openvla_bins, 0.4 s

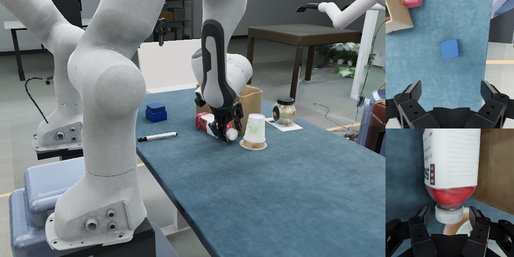R 137 14 1220, 34 73 59, 73 -60 33, 57. L -167 -322 1350, 0 92 38, -89 17 -42, 85. Camera 518, 1 -92 -38

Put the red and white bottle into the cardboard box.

128 128 128 128 128 128 42 128 128 128 128 128 128 255
